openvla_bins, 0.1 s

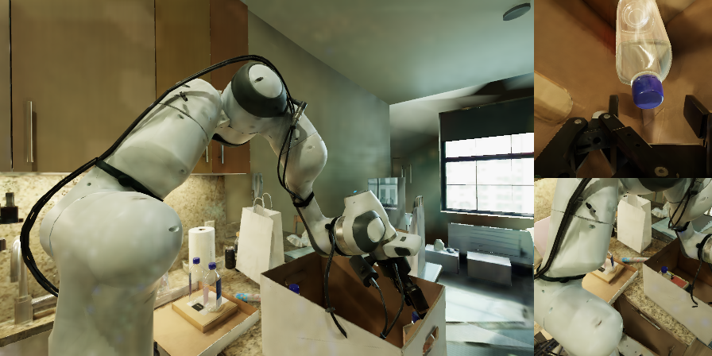R 396 349 568, 44 90 -4, 11 -1 99, 59. Camera 547, -2 -100 0

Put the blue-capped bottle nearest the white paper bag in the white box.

120 112 129 128 128 128 181
